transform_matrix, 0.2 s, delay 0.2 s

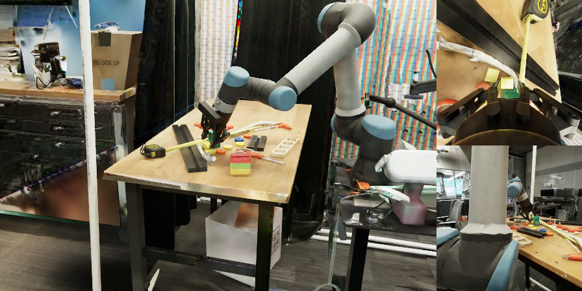R 600 169 42, 41 -22 -88, 77 -43 47, 42. Camera 189 1500 497, 26 -91 -32, -96 -27 1
matrix: 0.486 0.769 0.414 0.600 0.874 -0.434 -0.221 0.169 0.010 0.469 -0.883 0.042; gripper: 0.042

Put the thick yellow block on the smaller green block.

matrix: 0.487 0.773 0.406 0.603 0.873 -0.434 -0.221 0.165 0.005 0.462 -0.887 0.032; gripper: 0.002
